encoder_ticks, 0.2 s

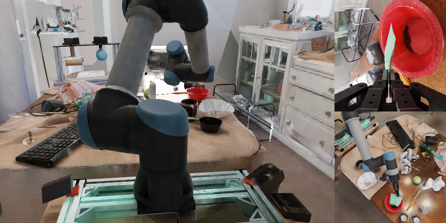R joints -203 -44 88 -184 -97 108, 814 -231 118, 65 -40 -65, -42 52 -74, 2. Camera -559 56 440, 93 -11 -34, -12 -99 0
-261,1551,3048,-40,947,3280,2

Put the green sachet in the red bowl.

-260,1571,3022,-43,946,3286,0
